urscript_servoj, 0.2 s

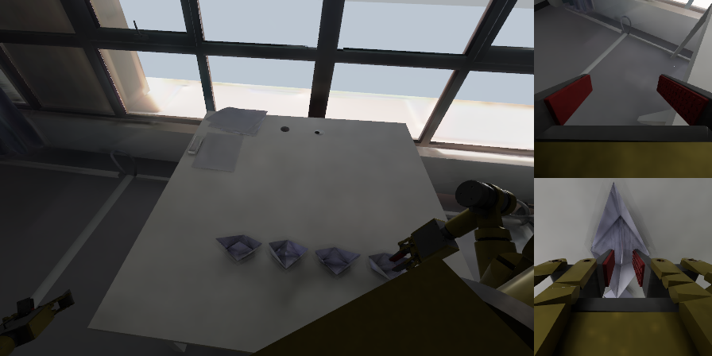R joints -102 83 -51 116 35 -112 -87, 228 -571 56, 16 30 -94, -88 47 0, 26. L joints -78 -89 105 -106 18 49 -21, 554 433 67, 73 2 -68, 1 -100 -1, 83. Torso joints 295. Base. Head -24 46. Camera 56 -27 845, 64 -29 -71, -41 -91 0
servoj([-1.7739, 1.4458, -0.8831, 2.0299, 0.6102, -1.9481, -1.5201]) # right
rq_move(175) # right
servoj([-1.3597, -1.5497, 1.8378, -1.8491, 0.3132, 0.8592, -0.3661]) # left
rq_move(0) # left
set_torso([0.295])
set_base([0.000, 0.000, 0.0000])
set_head([-0.4203, 0.7987])

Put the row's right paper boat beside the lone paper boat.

servoj([-1.7418, 1.3874, -0.8334, 2.0571, 0.6687, -2.0468, -1.4923]) # right
rq_move(171) # right
set_head([-0.4192, 0.7972])
